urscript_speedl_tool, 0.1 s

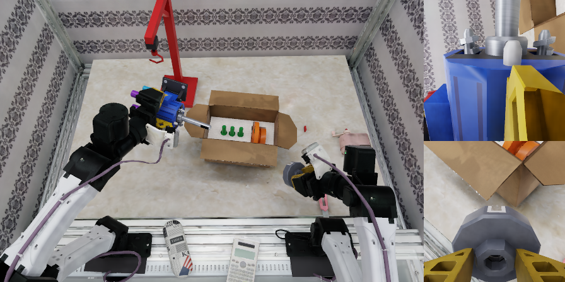R 229 762 318, -49 71 52, 79 11 60, 32. L -148 638 453, 45 35 82, -17 94 -31, 86. Camera 956, -2 87 49, 100 2 0

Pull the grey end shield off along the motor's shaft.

speedl(in_tool([-0.076, 0.053, 0.043, -0.19, -0.34, 0.61]), a=5) # right
rq_move(198) # right
speedl(in_tool([0.000, 0.000, 0.000, 0.00, 0.00, 0.00]), a=5) # left
rq_move(130) # left
